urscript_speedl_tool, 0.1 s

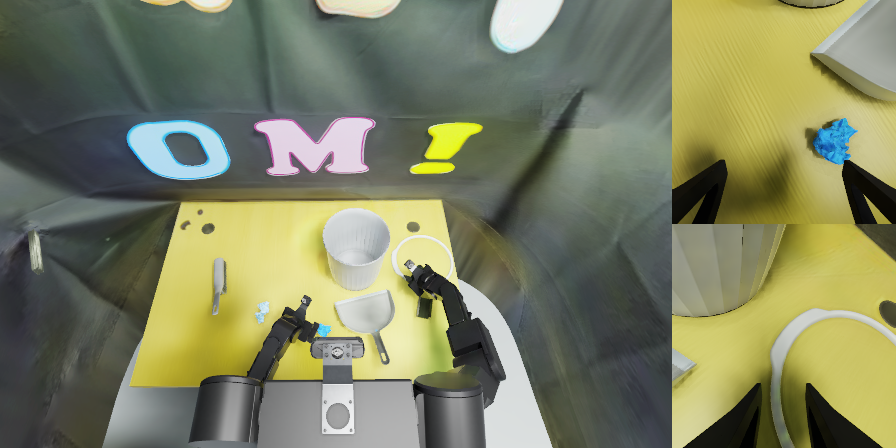R 252 1272 641, -40 66 64, 68 -26 69, 31. L -123 1260 459, 27 83 49, 87 0 -49, 81. Camera 1347, -1 83 56, 100 2 0

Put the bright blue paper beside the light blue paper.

speedl(in_tool([0.000, 0.000, 0.000, 0.00, 0.00, 0.00]), a=5) # right
rq_move(173) # right
speedl(in_tool([-0.009, 0.075, 0.018, -0.09, -0.01, 0.09]), a=5) # left
rq_move(46) # left
